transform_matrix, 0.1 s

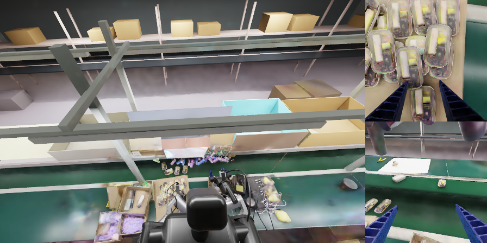R 441 -214 236, 95 16 -26, 17 -99 1, 103. L 295 102 47, 42 6 -91, 13 -99 -1, 58. Camera -73 49 1337, 70 -1 -71, -4 -100 -3
right matrix: 0.254 0.165 0.953 0.441 0.057 -0.986 0.156 -0.214 0.966 0.014 -0.260 0.236; gripper: 0.103
left matrix: 0.899 0.128 0.419 0.295 0.114 -0.992 0.060 0.102 0.423 -0.006 -0.906 0.047; gripper: 0.058

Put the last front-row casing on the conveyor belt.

left matrix: 0.915 0.172 0.366 0.255 0.158 -0.985 0.067 0.097 0.372 -0.003 -0.928 0.042; gripper: 0.059
